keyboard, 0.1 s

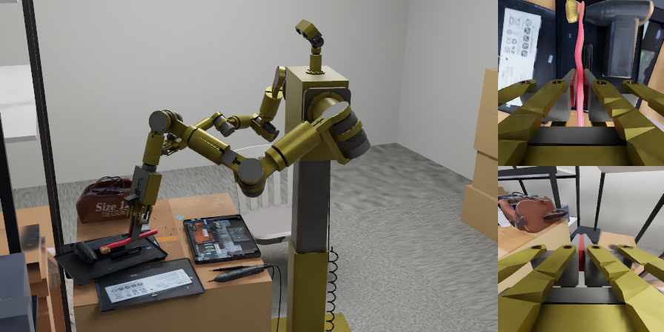R -396 757 2188, -73 31 -61, -64 0 77, 0. L -343 761 1494, -25 95 -18, -61 -1 79, 9. Base. Head 0 43. Camera 852, 0 34 94, 100 0 0

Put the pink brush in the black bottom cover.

L> a3 f10 s8 x7
